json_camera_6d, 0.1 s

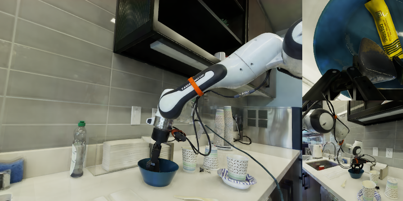R 5 287 641, -25 96 -7, -7 -9 -99, 47. Camera 287, 7 -99 8
{"arm": {"position": [0.005, 0.287, 0.641], "rotation": [0.964, 0.247, -0.096, -0.074, -0.095, -0.993], "gripper": 0.047}}

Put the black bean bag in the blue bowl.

{"arm": {"position": [0.011, 0.288, 0.645], "rotation": [0.969, 0.224, -0.109, -0.093, -0.082, -0.992], "gripper": 0.006}}
